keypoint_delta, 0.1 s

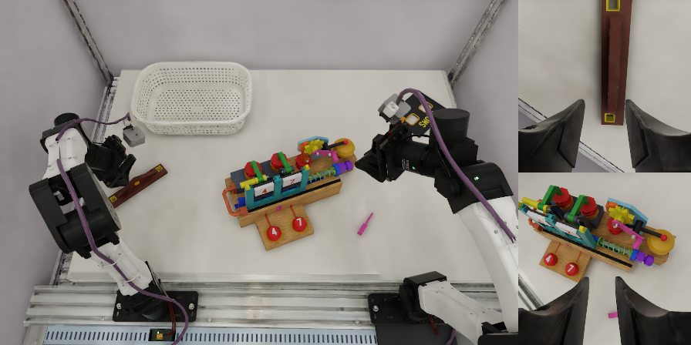R 215 680 430, -66 48 58, 71 11 70, 29. L -374 882 508, 35 87 33, 66 2 -75, 44. Camera 958, -1 86 50, 100 1 0

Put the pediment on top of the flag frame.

R503491505501489512503486511 L502505498511495491507501498
